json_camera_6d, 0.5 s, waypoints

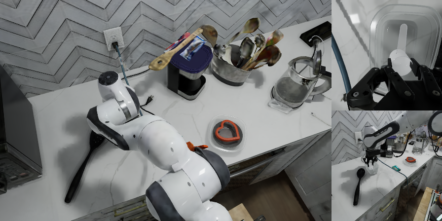R -198 57 1223, -1 50 87, -98 15 -9, 44. Camera 1138, 0 -50 -87
{"arm": {"position": [-0.198, 0.057, 1.223], "rotation": [0.177, 0.853, -0.491, -0.984, 0.150, -0.094], "gripper": 0.044}}

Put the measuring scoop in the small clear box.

{"arm": {"position": [-0.197, 0.057, 1.223], "rotation": [0.179, 0.849, -0.497, -0.984, 0.155, -0.089], "gripper": 0.057}}
